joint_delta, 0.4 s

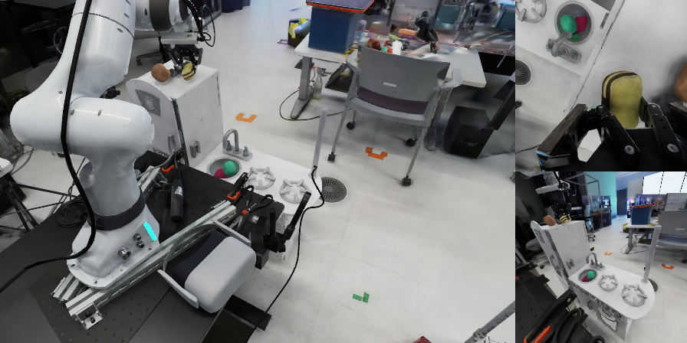R joints 23 51 7 -68 -7 118 2, 673 360 416, 0 0 -100, -49 87 0, 41. Camera -253 -527 984, 63 38 -67, 51 -86 0

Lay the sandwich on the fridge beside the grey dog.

R500500499500500500500519
